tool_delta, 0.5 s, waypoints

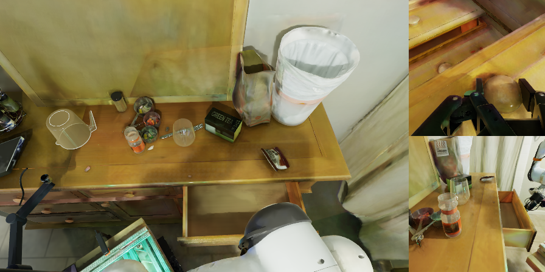R 154 1011 106, -49 63 61, -81 -59 -4, 46. Camera 820, -1 85 52, 100 1 0

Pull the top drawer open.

R521501482502501499529
